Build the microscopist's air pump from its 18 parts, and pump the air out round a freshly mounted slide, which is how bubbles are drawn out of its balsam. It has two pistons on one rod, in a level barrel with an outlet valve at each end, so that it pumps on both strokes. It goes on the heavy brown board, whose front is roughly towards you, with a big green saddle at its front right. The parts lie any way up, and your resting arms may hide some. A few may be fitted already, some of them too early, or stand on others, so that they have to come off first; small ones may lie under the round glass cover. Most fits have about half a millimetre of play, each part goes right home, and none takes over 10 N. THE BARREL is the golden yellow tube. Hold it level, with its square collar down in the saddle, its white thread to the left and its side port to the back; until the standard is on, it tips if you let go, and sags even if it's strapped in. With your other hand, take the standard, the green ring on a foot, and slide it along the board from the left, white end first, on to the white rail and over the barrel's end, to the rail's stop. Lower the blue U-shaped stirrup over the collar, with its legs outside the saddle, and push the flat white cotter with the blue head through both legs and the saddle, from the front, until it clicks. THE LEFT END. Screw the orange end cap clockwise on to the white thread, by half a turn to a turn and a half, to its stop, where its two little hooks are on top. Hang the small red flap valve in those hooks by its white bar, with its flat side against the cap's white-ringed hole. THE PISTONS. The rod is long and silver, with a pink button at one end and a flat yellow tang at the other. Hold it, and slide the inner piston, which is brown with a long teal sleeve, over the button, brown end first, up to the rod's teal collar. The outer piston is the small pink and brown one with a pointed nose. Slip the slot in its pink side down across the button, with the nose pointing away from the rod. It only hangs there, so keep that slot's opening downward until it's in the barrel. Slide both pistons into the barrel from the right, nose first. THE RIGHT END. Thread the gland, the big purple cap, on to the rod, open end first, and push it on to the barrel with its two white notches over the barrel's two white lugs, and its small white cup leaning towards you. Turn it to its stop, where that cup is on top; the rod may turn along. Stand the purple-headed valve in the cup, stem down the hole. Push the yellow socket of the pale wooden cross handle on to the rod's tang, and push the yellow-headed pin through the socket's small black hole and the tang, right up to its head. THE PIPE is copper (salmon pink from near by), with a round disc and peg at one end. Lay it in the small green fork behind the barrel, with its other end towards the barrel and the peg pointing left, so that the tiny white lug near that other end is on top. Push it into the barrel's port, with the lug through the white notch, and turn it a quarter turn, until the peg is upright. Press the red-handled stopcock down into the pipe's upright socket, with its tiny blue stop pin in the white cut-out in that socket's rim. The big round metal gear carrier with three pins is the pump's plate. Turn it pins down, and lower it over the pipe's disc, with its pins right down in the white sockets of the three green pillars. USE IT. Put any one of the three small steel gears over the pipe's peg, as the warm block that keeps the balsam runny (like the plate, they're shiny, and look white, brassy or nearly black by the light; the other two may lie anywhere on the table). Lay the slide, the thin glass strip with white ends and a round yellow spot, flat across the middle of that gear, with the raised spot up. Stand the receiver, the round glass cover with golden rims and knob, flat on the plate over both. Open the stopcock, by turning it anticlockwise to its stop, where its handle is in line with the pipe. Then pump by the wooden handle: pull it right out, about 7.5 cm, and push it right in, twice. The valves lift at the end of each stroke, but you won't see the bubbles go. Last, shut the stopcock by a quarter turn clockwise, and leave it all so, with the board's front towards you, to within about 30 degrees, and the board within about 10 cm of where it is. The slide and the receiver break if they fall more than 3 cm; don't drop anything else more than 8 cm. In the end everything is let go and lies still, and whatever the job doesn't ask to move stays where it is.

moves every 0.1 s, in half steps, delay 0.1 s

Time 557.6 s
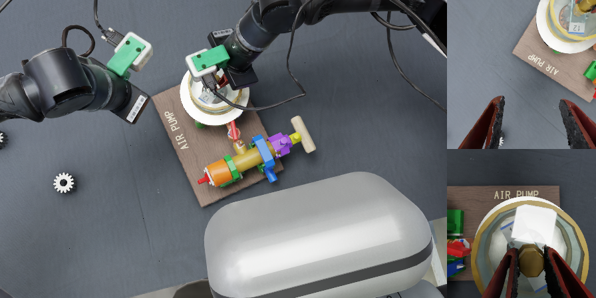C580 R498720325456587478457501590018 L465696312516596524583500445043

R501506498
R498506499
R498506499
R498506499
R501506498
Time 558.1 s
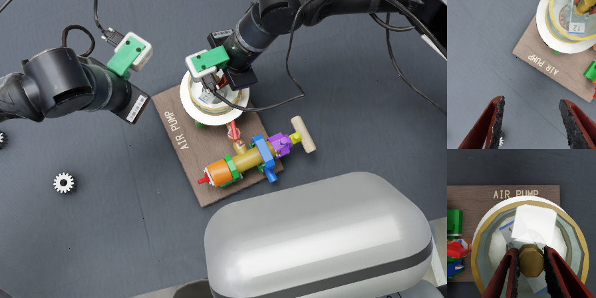C580 R498721325456587478457501590018 L465696312516596524583500445043

R501508498
R500508500
R500508500
R500510500
R500500500
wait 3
R501504498500500500540
R501502498500500500540
R502502499500500500540
R502502501500500500522
R501500502500500500508
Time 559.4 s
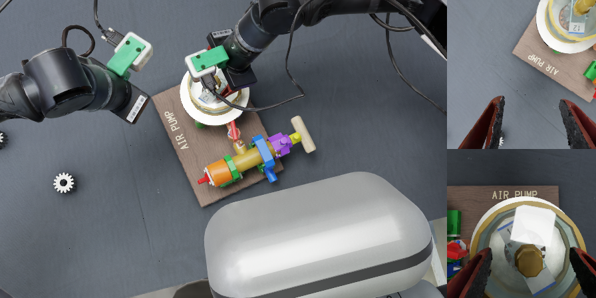C580 R497721326456587478457500590065 L465696312516596524583500445043

hold
hold
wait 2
R514478504
R525456509
R526430513500502500500
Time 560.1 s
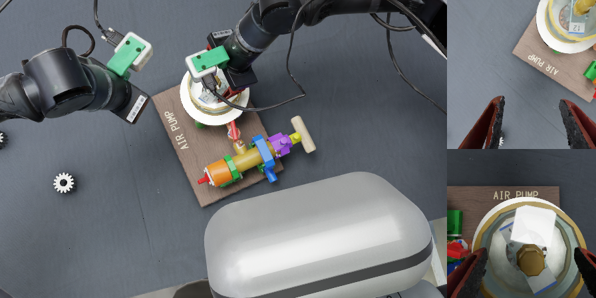C580 R498718325456587478456501590067 L465696312516596524583500445043

R523416516
R511444511
R504476507
hold
R504502499
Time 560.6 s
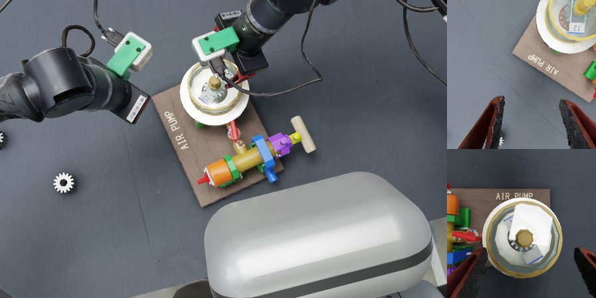C580 R501707328455587479457499590067 L465696312516596524583500445043

R504502499
R502500499
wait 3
R513510497492502498500
R543530493477506494500
R584558489459514491500
R618576486443520489500
R641582477432524490500
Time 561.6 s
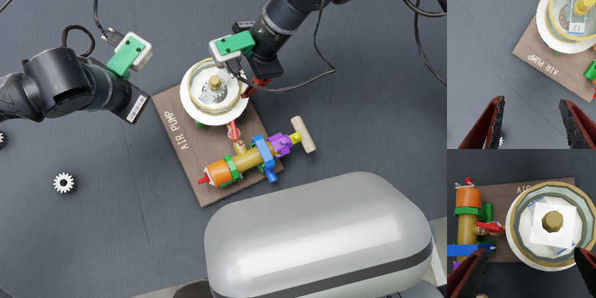C580 R514715323458581458462526589067 L465696312516596524583500445043

R644574470429530496500
R639560468432532499500
R625546473442530501500
R598532480456526503500
R563520490473518501500
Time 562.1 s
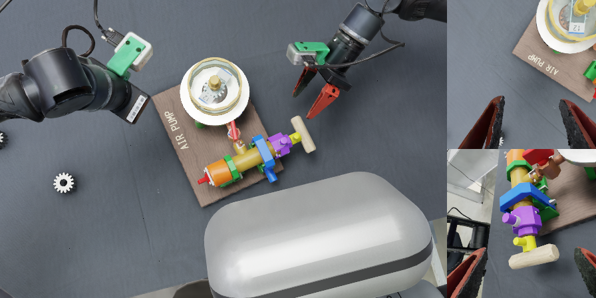C580 R544727315445549432480571568067 L465696312516596524583500445043

R527512499489508501500
R505504503
hold
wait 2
R499502498494504500500
R496508484479514503500
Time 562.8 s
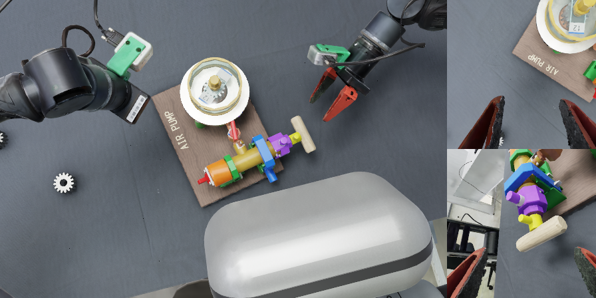C580 R548728314442545432482575564067 L465696312516596524583500445043

R496520474459526506500
R504534470445538504500
R512544476437546502500
R520550487436548500500
R524556494443546497500
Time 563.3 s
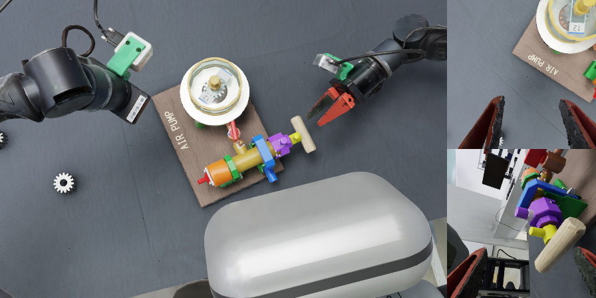C580 R547733309420510441492596527067 L465696312516596524583500445043

R525552498453538496500
R521538497470524494500
R513520497488510497500
R504506501
hold
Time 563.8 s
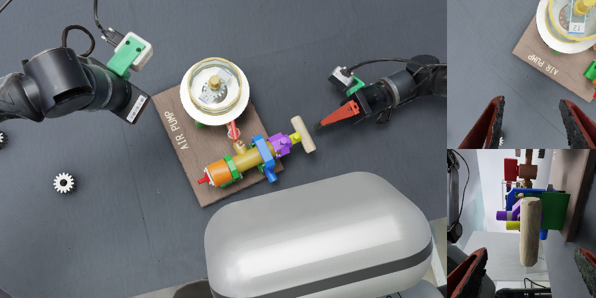C580 R550740309410500456497600505067 L465696312516596524583500445043

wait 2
L502502501
L510506503498494501500
L520516501492488500500
L536526503490484499500
L547534504487480501500
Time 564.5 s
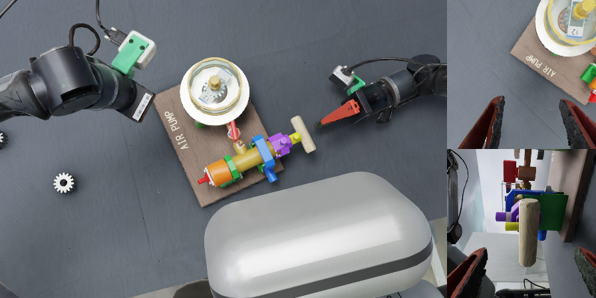C580 R550740309410500456497600506067 L468697313514596522588498452043

L556544500484476500500
L567548497484474500500
L574550495483472502500
L579552492482472504500
L584552489482472504500
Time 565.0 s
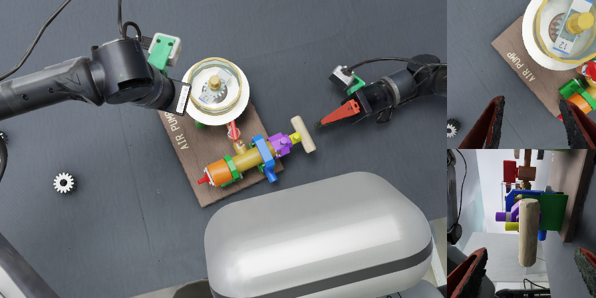C580 R550740309410500456497600506067 L482707312508599513598494479043

L587550484485470502500
L586548481487472503500
L582544478486476505500
L576538477489476503500
L570532479491480504500
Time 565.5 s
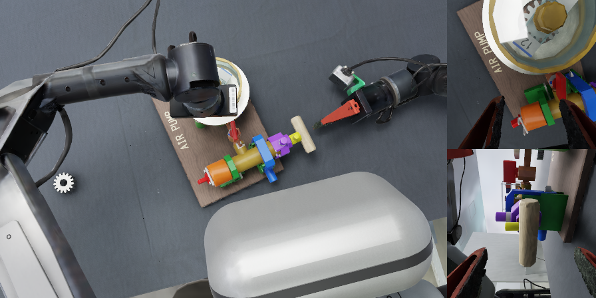C580 R550740309410500456497600506067 L499716308503600504600496508043

L557528482493484504500
L543522485495488503500
L528516489498494501500
L514510495
L504506499
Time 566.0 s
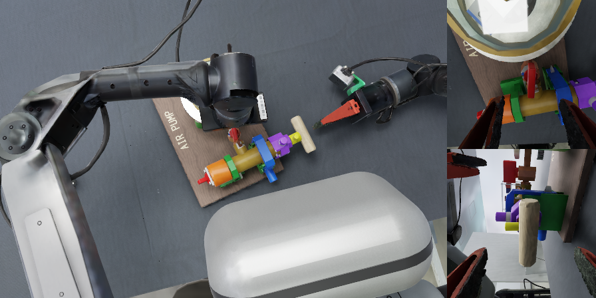C580 R550740309410500456497600506067 L508720305501600501599499517043

hold
hold
hold
hold
hold
hold
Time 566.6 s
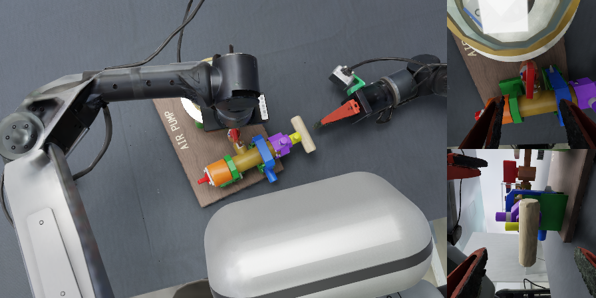C580 R550740309410500456497600506067 L508721305501600501598499518043

hold
L500508500500500500483
L500516500500500500483
L501520498500502500491
L501520498
L501518498
